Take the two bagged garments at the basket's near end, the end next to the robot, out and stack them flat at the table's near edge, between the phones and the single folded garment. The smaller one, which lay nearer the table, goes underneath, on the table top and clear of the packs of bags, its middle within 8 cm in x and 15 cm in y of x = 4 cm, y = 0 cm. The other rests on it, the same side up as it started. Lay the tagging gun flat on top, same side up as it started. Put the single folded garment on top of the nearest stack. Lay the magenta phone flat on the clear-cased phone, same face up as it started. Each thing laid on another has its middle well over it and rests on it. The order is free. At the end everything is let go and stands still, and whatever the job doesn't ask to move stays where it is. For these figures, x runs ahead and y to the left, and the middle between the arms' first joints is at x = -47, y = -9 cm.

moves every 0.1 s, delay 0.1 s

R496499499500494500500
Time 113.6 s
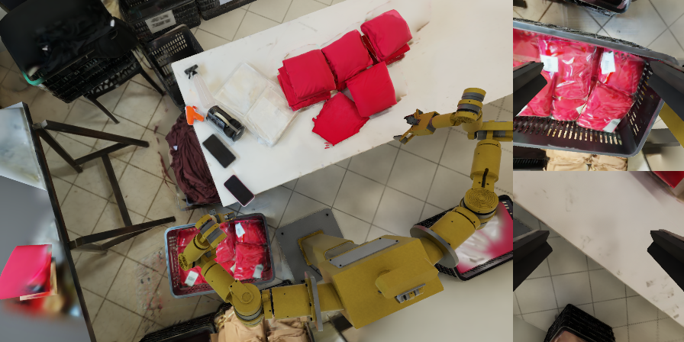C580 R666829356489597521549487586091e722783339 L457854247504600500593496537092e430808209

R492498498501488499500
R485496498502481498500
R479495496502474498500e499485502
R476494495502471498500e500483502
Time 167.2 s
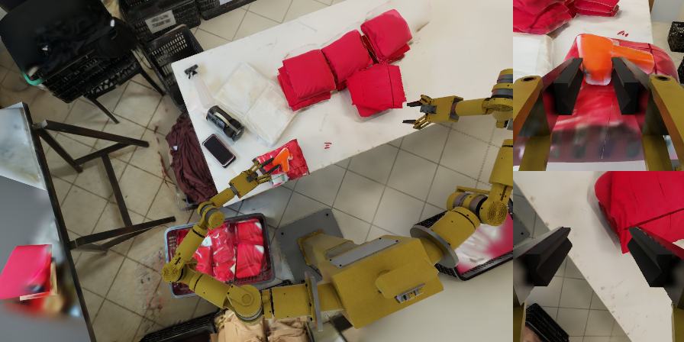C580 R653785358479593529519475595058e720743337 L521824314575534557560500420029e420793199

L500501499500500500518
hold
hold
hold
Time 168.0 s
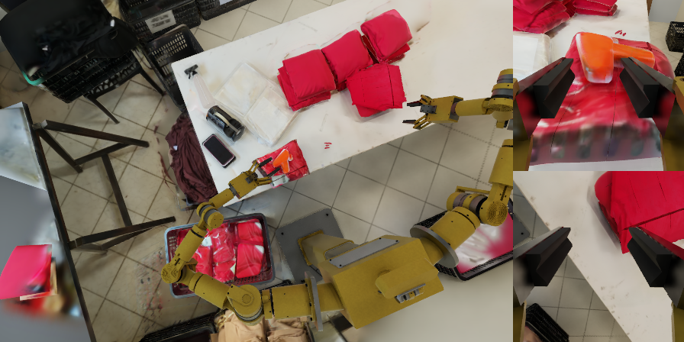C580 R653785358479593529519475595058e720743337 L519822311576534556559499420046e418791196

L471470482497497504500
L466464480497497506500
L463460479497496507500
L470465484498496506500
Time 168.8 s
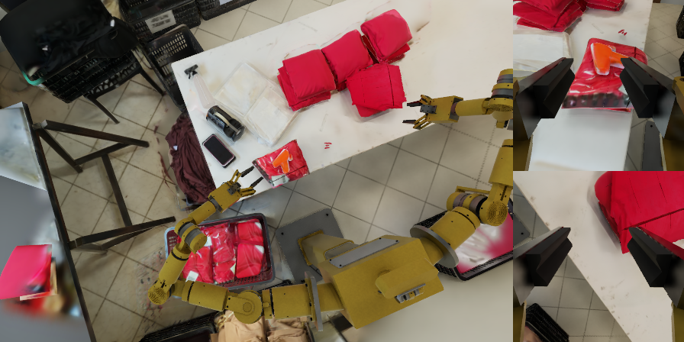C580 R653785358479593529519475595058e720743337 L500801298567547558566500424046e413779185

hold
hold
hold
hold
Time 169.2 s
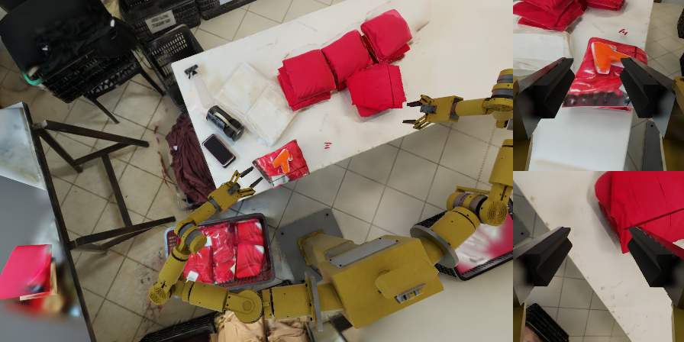C580 R653785358479593529519475595058e720743337 L501802298567547558565500424046e413780184

hold
hold
hold
hold
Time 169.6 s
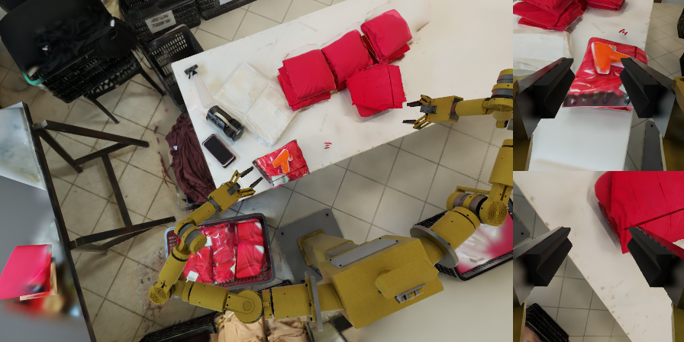C580 R653785358479593529519475595058e720743337 L501802298567547558565500424046e413780184

hold
hold
hold
hold
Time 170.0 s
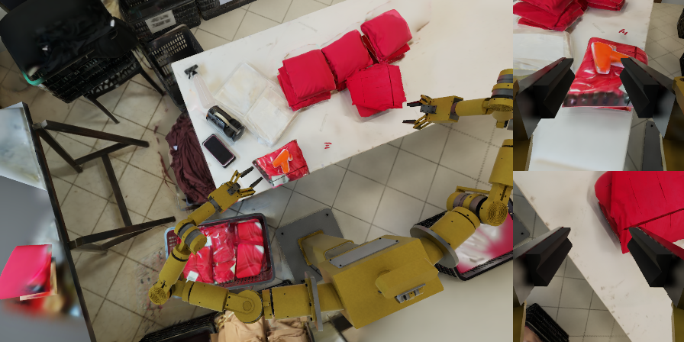C580 R653785358479593529519475595058e720743337 L501802298567547558565500424046e413780184

hold
hold
hold
hold
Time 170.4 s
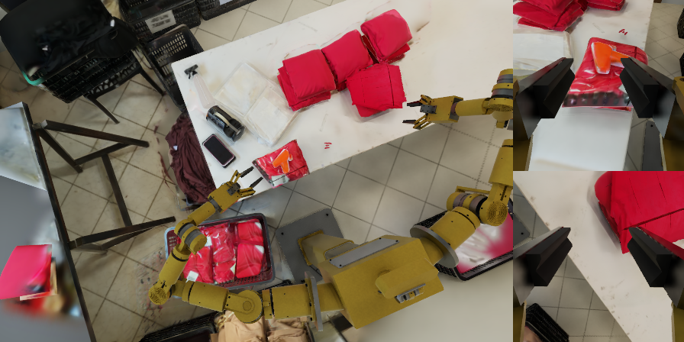C580 R653785358479593529519475595058e720743337 L501802298567547558565500424046e413780184

done
